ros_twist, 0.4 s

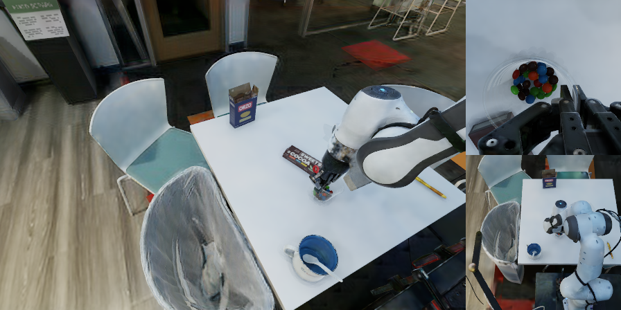R 512 142 72, -1 8 -100, 0 100 8, 9. Camera 286 562 672, 59 -29 -76, -43 -90 2

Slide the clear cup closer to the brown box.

twist: {linear: {x: -0.001, y: 0.001, z: 0.001}, angular: {x: -0.01, y: 0.01, z: -0.01}}
gripper: {position: 0.009}
